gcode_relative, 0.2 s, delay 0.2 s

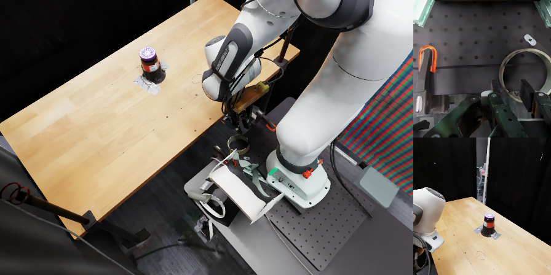R 201 25 57, -47 -1 -88, -1 100 0, 30. Camera -88 427 913, 36 -29 -89, -64 -77 -1

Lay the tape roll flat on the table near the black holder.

G91 G1 X0.4 Y-0.2 Z-0.4 A0.0 B0.0 C0.0 S30.3
